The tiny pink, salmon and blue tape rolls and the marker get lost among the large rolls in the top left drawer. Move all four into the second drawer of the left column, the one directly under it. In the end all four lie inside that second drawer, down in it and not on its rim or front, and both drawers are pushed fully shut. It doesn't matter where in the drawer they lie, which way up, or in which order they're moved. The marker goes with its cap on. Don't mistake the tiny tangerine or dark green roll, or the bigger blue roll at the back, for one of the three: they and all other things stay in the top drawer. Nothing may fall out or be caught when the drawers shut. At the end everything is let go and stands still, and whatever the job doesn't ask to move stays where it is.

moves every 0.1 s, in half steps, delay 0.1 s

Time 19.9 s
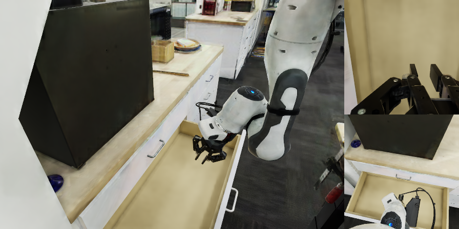C534 R525647385468593516584536459025e584494350

R431494532505500511500
R433496531505500511500
R435498529503500512500
R431494530503500512500
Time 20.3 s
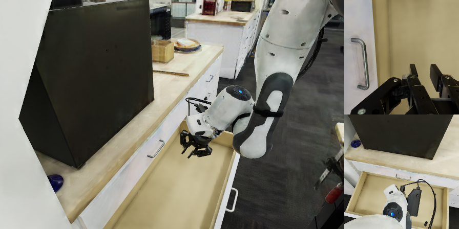C534 R512645391461590520581543461025e583499351

R431492534505500511500
R433494531505498511500
R431494530505498511500
R433494531503500510500
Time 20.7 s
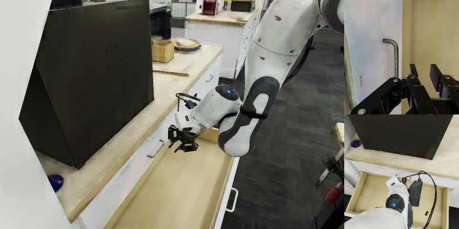C534 R499643397454586522578551463025e582505352

R447512528503500506500
R460530520
R473534511
R479522508
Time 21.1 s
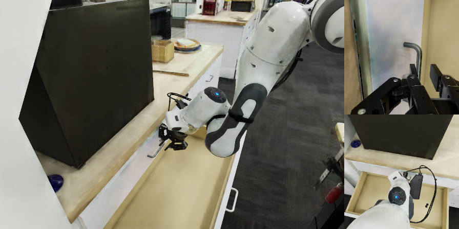C534 R489646401452584524576554464025e582513353

R487508507
R490506505
R494504503500500502474
R496502502500500502474
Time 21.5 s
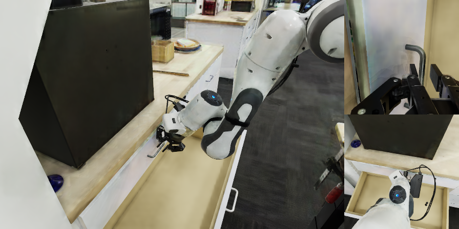C534 R488648402452584524576554464024e582517354

R494498503500500502478
R496500502500500500488
R506502497498500500491
R513502493498500498491
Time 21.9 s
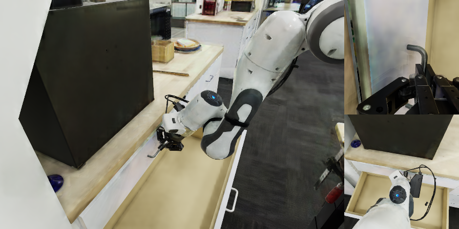C534 R487648403451584524576555464009e582517354

R529502487498500498491
R542502479
R556502474498500496491
R561502471497500494491
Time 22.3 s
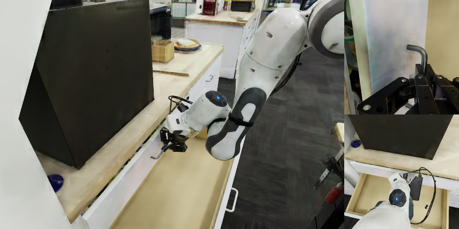C534 R492648400451584523576554463009e582514353

R567502467497500492491
R573502466
R552502476
R552502476500500496491
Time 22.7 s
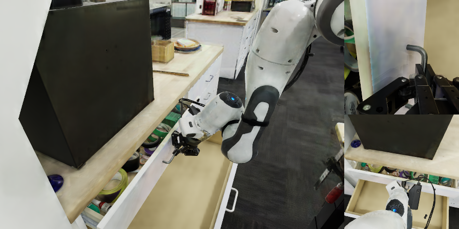C534 R504648394454586522578551463009e581508351

R554502474497500494491
R544502479
R554502474
R548502477500500496491
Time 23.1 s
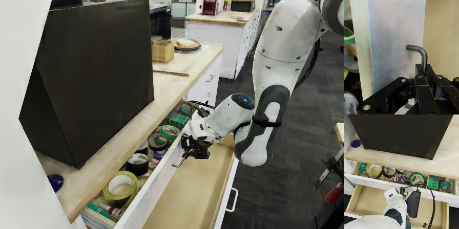C534 R513648390456587521579549462009e581504350

R536502482
R534502484
R529500487498500496491
R527500487
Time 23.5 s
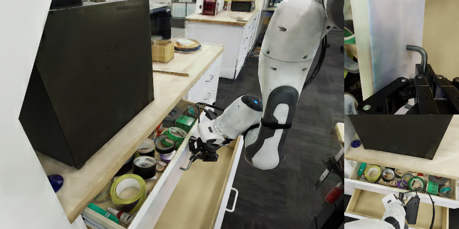C534 R520648387457588521579547462009e581502348

R521500490
R517500492
R515500494
R515500492
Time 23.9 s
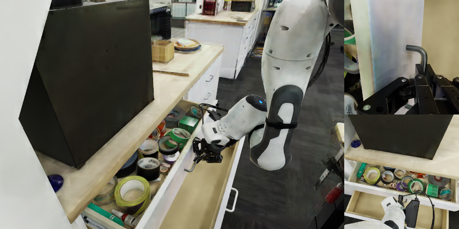C534 R524648385458589520580546461009e581500348

R517500492
R517500492
R517500492500500498491
R511500495e505492508
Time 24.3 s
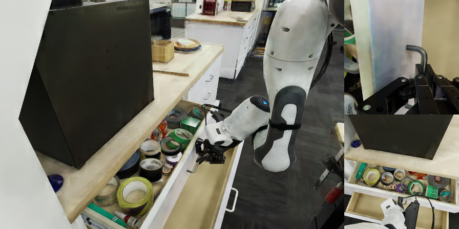C534 R526648384458589520580546461009e581500348

R508500497e505494508
hold
hold
hold
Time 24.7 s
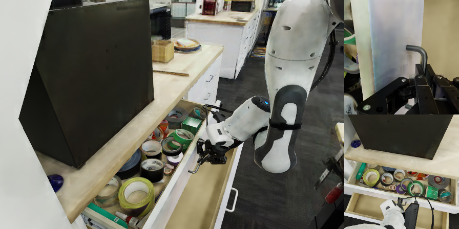C534 R527648383459589520580546461009e581499348

hold
R504500500500500498514
R504500498500500498514
R508496497500500498514
R504490498500500502506
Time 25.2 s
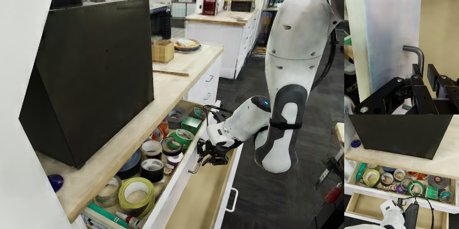C534 R528649383460589520581545461020e582498349

R508468495491510493500
R509448493482520486500
R503426488480524482500
R498426484482526486500
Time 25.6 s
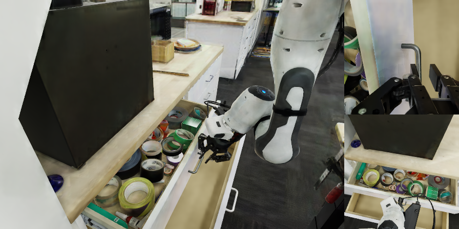C534 R530641382468593516579536450024e585489348

R493438471483530488500
R486436467485532490500
R473442475485530490500
R468454481485530490500
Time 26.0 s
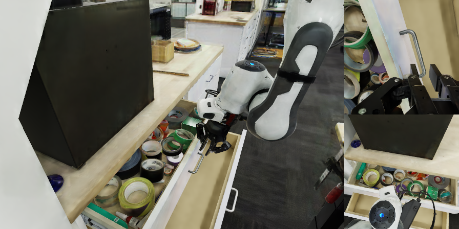C534 R528627377479597511568522430024e592473345

R451476491485530488500
R441486498485530488500
R430494502484530486500
R426502502485528488500
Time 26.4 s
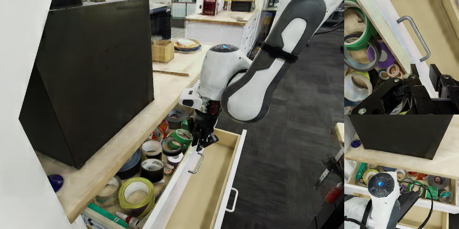C534 R520621375490599503551508415024e593471343

R424504506483528488500
R426504504482530486500
R430514508482530486500
R438526507485528490500
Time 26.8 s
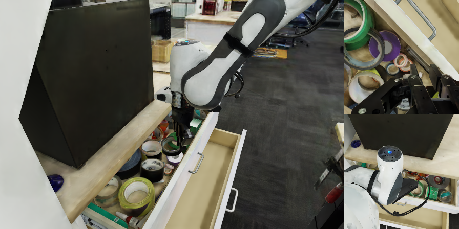C534 R506622376500600492531493405024e587480344

R460524504491516495500
R480524504496510498500
R490522503496510498500
R490530505496508498500
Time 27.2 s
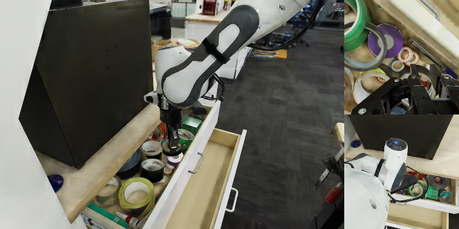C534 R500627378503599486519486403024e583490346

R489528505498506500500
R488516501498506500500
R490512499498506500500
R490514501
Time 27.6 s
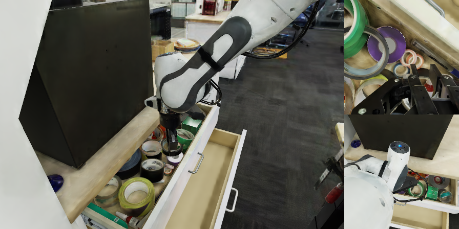C534 R499632379503599484514484402024e582495347

R492516501498504500500
R492512501498506500500
R492508501
R494504499
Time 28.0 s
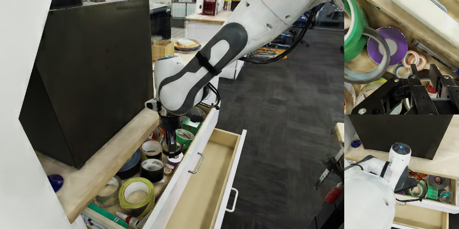C534 R499635379503599483511483402024e582498348

R494502497
R494500499
R494500499
R494500497
R494500497
R496500498
hold
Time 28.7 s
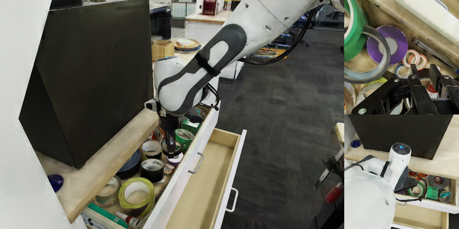C534 R498635379502599483511483402024e581499348

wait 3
R497526494
R497550490
R495560490
R495548492
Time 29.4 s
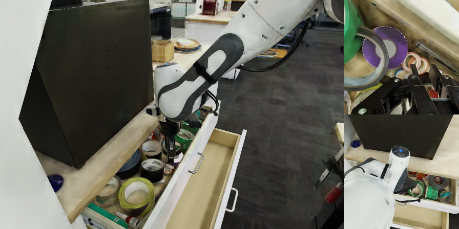C534 R498642378503598483511483402024e580503348

R496526496
R498522496
R498520496
R498514496
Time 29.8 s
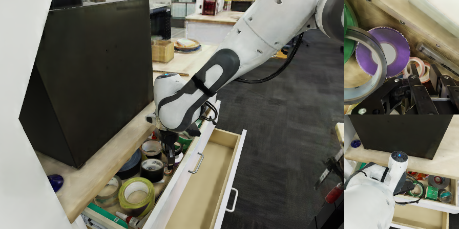C534 R498648377503599483511483402024e579509348

R498506498
hold
R500502500498500500477
R498502500498500500477
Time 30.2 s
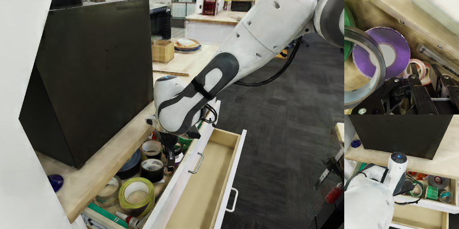C534 R498650377503599483511483402022e579510348

R500502500500500500479
R500500498500500502489
R500500498500500502489
R500500498500500500489
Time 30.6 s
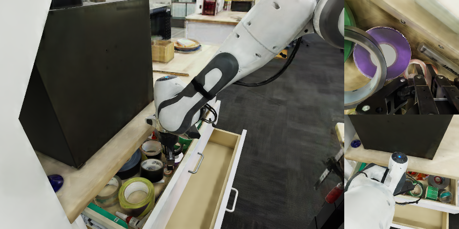C534 R498650377502598483511483402011e579510348

hold
hold
hold
hold
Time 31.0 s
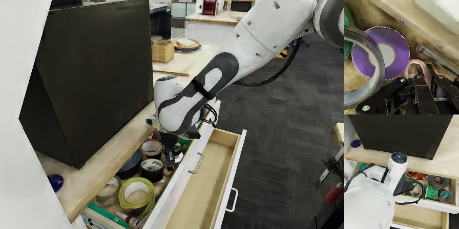C534 R498650376502598482511482402011e579510348

R500496502
R500490504
R500480504
R503472506
R503450508
R503432510500502500490
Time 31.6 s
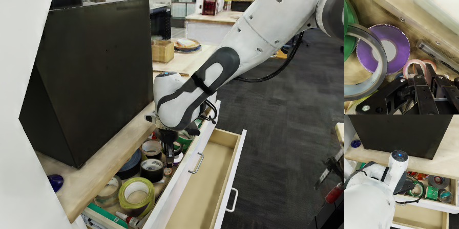C534 R497646377502598483511483402011e580506348

R503414508504510502490
R505414506506516501490
R506422499508522503490
R506428497511528505490
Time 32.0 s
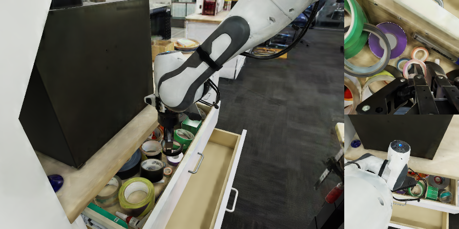C534 R496629380499599486502486401011e582494346

R506458497506516503490
R508488497
R502508504
R500504504
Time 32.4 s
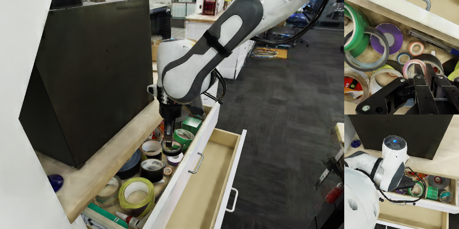C534 R497622379496599490493489401011e584485343

R498496498
R500496496
hold
hold
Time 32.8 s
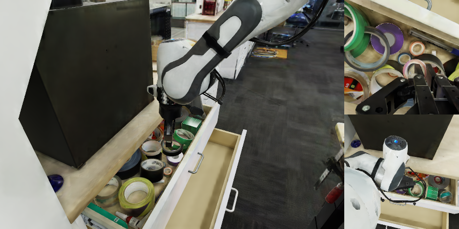C534 R497622379496599489493489401011e584485343

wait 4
R530496499504510502490
R560494496506518503490
R580490491511520505490
R549492491506512503490
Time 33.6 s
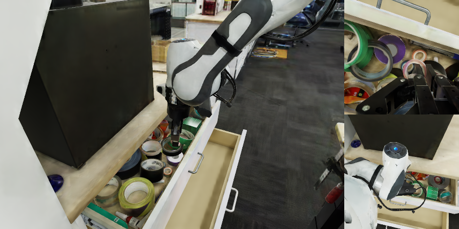C534 R505621379494600493485492401011e586480342

R544496493506512503490
R554496496506518503490
R576494496509520505490
R549492491506514503490
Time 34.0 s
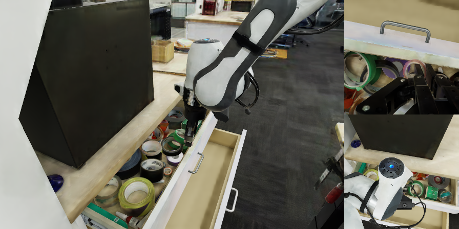C534 R517620378491600498474496404011e590472339

R542504493506514503490
R552516496506518503490
R574520494509520505490
R546510495506512503490
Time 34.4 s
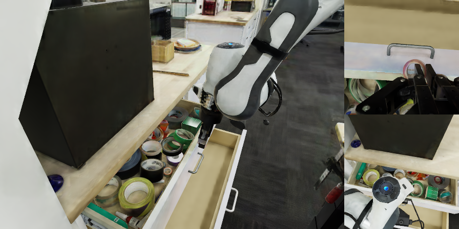C534 R528621377489599504462500408011e592468337

R526524495504510504490
R524548497504514504490
R540566498506516503490
R524544497504510502490
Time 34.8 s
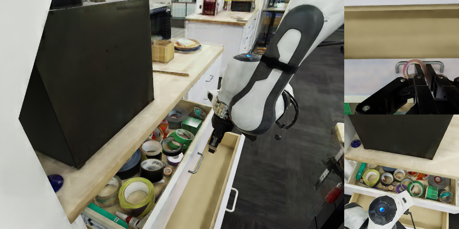C534 R537628377488599510453503412011e591470337

R508538499502506502490
R506550501502508502490
R516578500502508504490
R506556499502506504490
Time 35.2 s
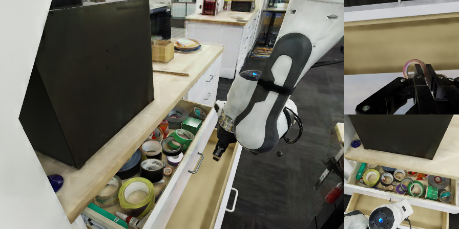C534 R541638377488598513447504415011e587477340

R498546502500506504490
R498550502500506502490
R504578500502506502490
R502558502504504502490
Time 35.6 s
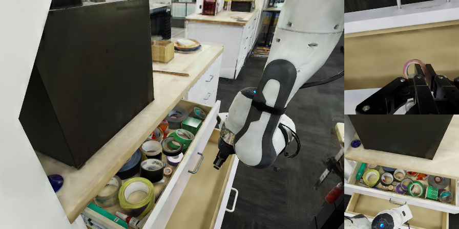C534 R543650377487598515444505417011e583488344

R488548501
R480550502498502502490
R481576506
R489558505
